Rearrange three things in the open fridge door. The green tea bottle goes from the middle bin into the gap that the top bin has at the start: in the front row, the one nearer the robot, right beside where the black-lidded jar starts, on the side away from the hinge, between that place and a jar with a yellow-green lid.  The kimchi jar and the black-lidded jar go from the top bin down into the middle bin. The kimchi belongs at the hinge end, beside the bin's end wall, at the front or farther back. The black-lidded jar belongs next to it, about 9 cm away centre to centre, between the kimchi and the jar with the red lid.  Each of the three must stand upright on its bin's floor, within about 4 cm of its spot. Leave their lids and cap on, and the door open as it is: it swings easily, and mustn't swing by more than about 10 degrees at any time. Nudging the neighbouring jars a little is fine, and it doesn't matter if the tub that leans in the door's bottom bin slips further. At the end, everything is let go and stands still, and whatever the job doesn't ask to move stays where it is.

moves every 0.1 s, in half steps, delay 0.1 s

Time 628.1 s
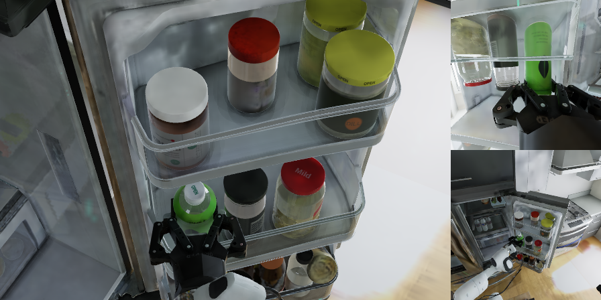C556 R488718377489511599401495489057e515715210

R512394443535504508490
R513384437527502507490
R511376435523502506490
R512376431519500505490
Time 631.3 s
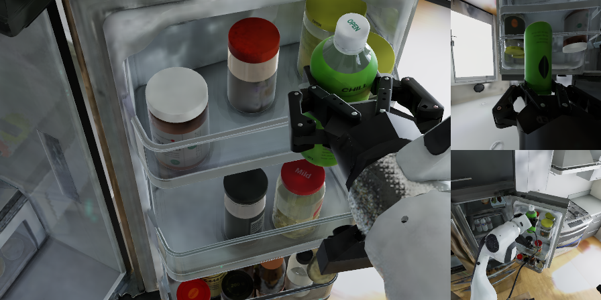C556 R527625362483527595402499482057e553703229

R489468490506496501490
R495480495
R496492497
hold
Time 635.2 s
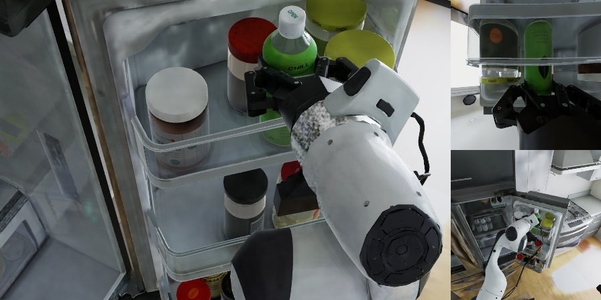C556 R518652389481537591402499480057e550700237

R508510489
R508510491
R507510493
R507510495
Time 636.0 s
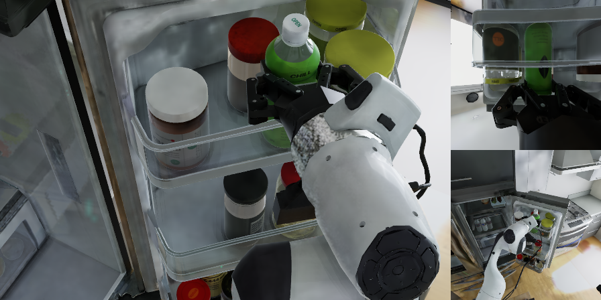C556 R519652387482535592402499481057e551701235

R503508505496500497512
R501508504496500499512
R499506504496500499505
R497502504
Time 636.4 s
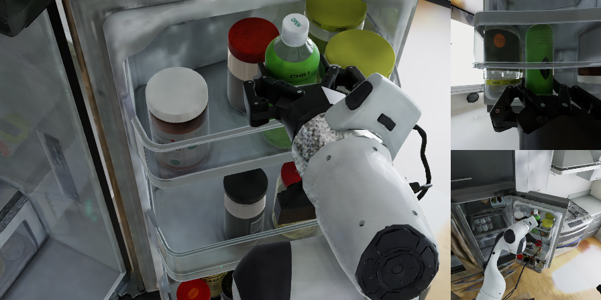C556 R519653387483535592402500482069e551701235

hold
hold
hold
R499498504
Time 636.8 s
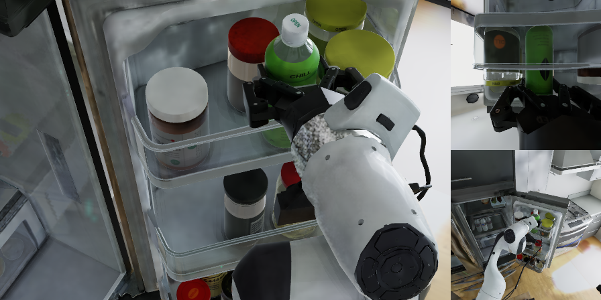C556 R519653387483536592402500482069e551701235

R499498504
R499496504
R503490484
R506482463
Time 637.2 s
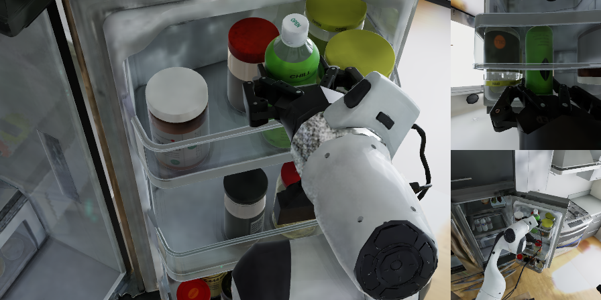C556 R519653387483537591402500482069e551701235

R509472437
R510464415
R488468401
R465478397504502501500
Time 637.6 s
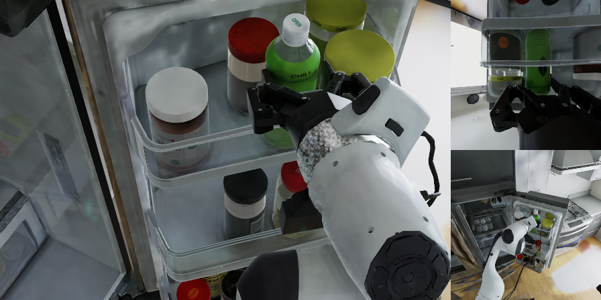C556 R520651382483538591402500482069e552702232

R432494408504506501500
R410508420504510501500
R396520440504512499500
R394524454504514499500
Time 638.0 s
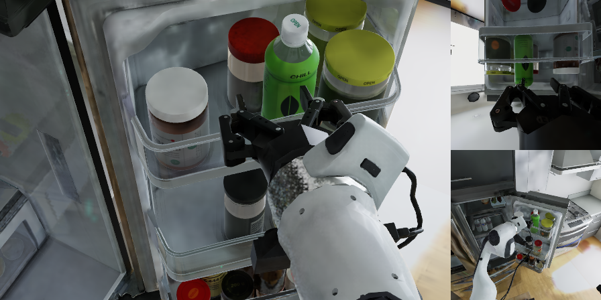C556 R511647369484537592401499483069e550703226

R396524468504514501500
R396522479504514501500
R413516489504512501500
R427512498504510501500
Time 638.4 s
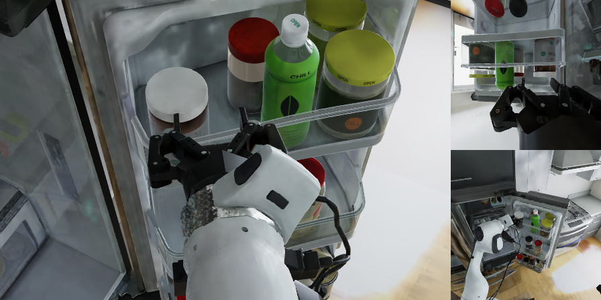C556 R492651365489536593401500489069e544704224

R457504501504506501500
R480496499504504501500
R494490497
R497486493
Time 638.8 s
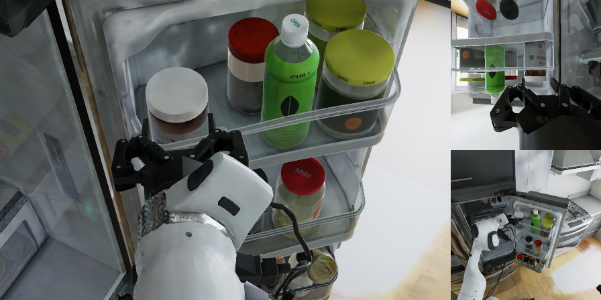C556 R487653366491537593400500491069e541703225

R497488493
R495490493
R495492495
R495496495
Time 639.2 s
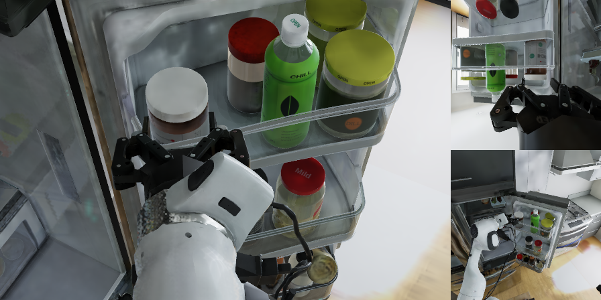C556 R487652365492536593400500491069e541703225

R498498498
hold
hold
hold
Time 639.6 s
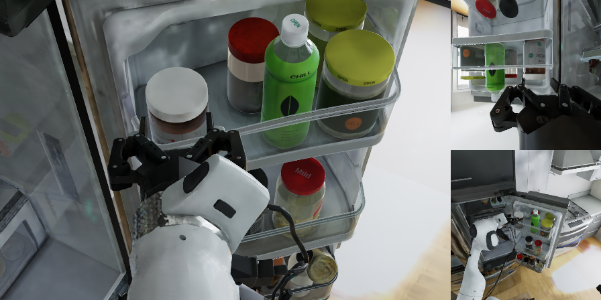C556 R486651365492535593400500492069e541703225

hold
hold
hold
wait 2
R501508518500500500519
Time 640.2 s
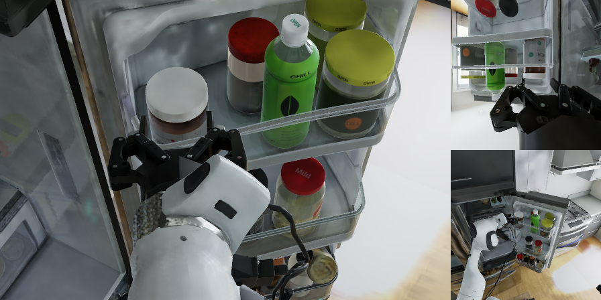C556 R486651365492535593400500491069e541703225

R500514538500500500519
R500514538500500500516
R496516548500500500506
R496516548
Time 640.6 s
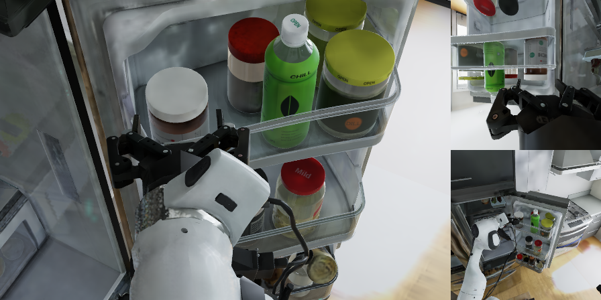C556 R487652368492534594400500492088e540703226

R494514546
R495514540
R496510534
R497508528
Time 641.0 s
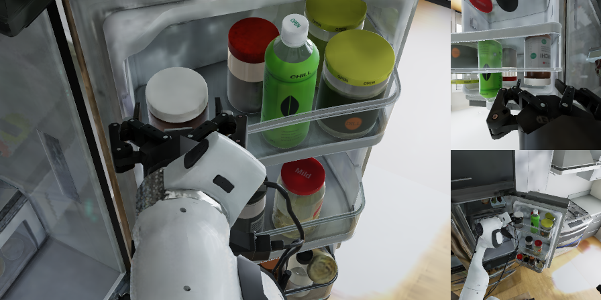C556 R486655374492534594400500492088e539702229

R498506526
R498506524
R498506526
R498504524
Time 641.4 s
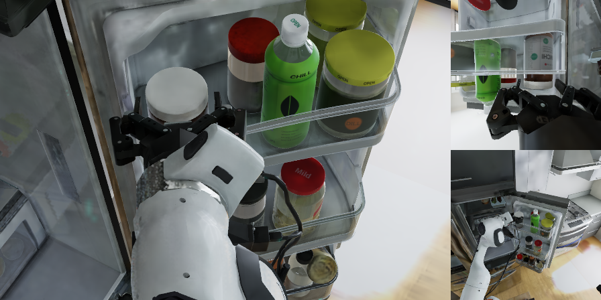C556 R486656377492534594400500492088e539701231

R497502518
R498500512
R499498508
R499496506
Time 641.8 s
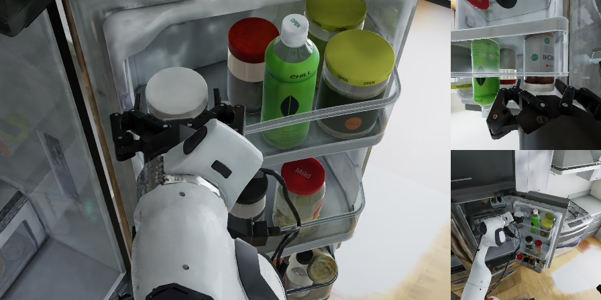C556 R486657379492534594400500492088e538701232

R499496506
R499496506
R499496506
R497496506
R495496503
R496498501
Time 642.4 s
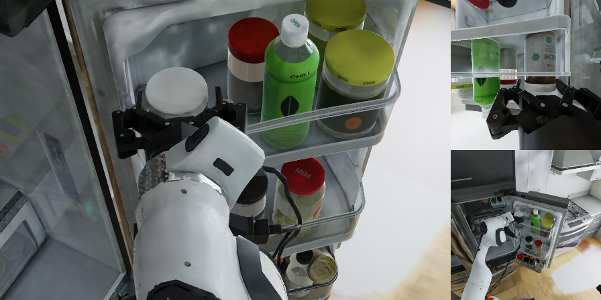C556 R486656380493534594400500492088e538701232

R496498499
hold
hold
hold
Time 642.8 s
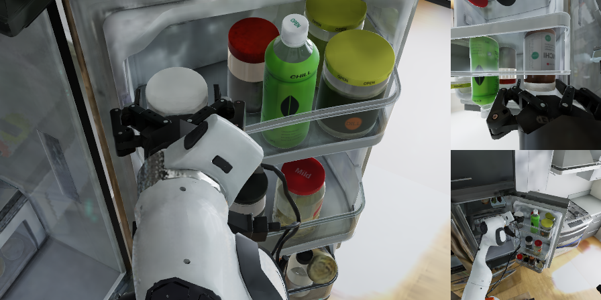C556 R486656380492534594400500492088e538701233

hold
hold
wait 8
R500502498500500500460
R500502498500500500460
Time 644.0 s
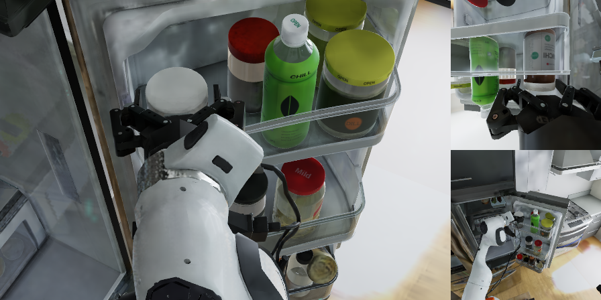C556 R486656380492534594400500492086e538701233

R500502498500500500460
R500502498500500500460
R500502500500500500460
R500502500500500500460
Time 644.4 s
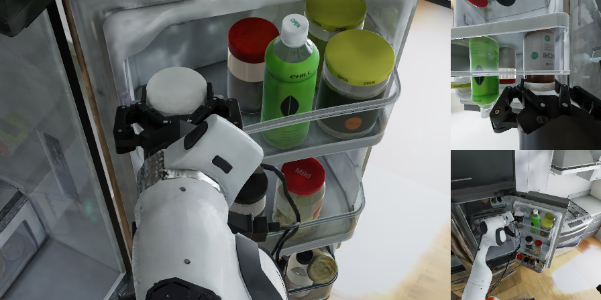C556 R485656380492534594400500492073e538701233

R500502500500500500460
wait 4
R502478502
R505454505
R505420505
R503386507
